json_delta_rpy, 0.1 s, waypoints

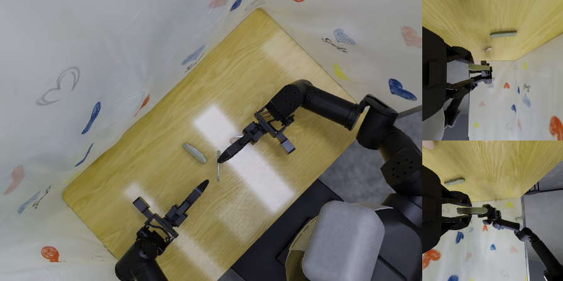R 388 -19 132, 17 99 -1, 6 0 100, 23. L 377 66 149, -2 -100 -1, -2 -1 100, 46. Camera 359 62 1412, 7 -9 -99, -76 -65 0

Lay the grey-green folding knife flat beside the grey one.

{"right": {"position": {"x": 0.6, "y": 5.4, "z": 9.8}, "rotation": {"roll": 0.9, "pitch": -2.5, "yaw": 0.9}, "grip": 0.04}, "left": {"position": {"x": -4.1, "y": -1.0, "z": -1.1}, "rotation": {"roll": 0.0, "pitch": 0.8, "yaw": -1.4}, "grip": 0.50}}
